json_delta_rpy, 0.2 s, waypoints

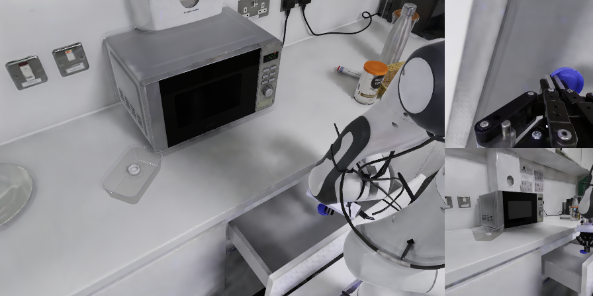R 275 -151 -126, 1 -3 -100, 94 35 0, 4. Camera -54 444 741, 59 -38 -71, -53 -85 0

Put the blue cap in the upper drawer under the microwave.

{"arm": {"position": {"x": 14.6, "y": -1.1, "z": -45.3}, "rotation": {"roll": 1.5, "pitch": 0.6, "yaw": 0.4}, "grip": 0.00}}
